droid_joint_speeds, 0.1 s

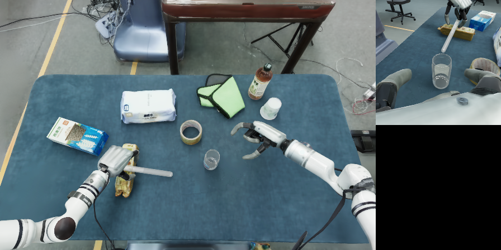R joints 27 -90 60 -49 -11 -44 -55, 446 -200 170, -32 86 -40, 94 35 1, 80, tips -6 81 139, -10 149 145, -19 82 91, -37 86 78, -52 84 64. L joints -43 -79 -8 -101 41 50 46, 391 177 80, -7 -27 -96, 100 -7 -5, 43, tips -32 89 124, -30 124 156, -7 82 92, 3 93 75, 22 93 73. Camera 201 -33 895, 41 1 -91, 0 -100 -1

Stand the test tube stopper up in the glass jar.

[0.01, 0.06, 0.00, 0.07, 0.02, -0.10, 0.03, 0.16, 0.000, 0.000, 0.000, 0.000, 0.000, 0.000, 0.000, 0.000, 0.000, 0.000, 0.000, 0.000, 0.000, 0.000, 0.000, 0.00, -0.01, 0.00, 0.00, -0.01, 0.00, 0.01, 0.58, 0.000, 0.000, 0.000, 0.000, 0.000, 0.000, 0.000, 0.000, 0.000, 0.000, 0.000, 0.000, 0.000, 0.000, 0.000]
